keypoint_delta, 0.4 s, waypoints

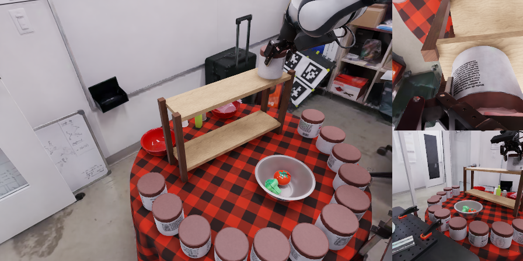R 273 357 815, -15 93 35, -92 0 -39, 84. Camera 720, -3 63 78, 100 5 0

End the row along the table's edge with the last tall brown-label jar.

R561481409447500488529499505
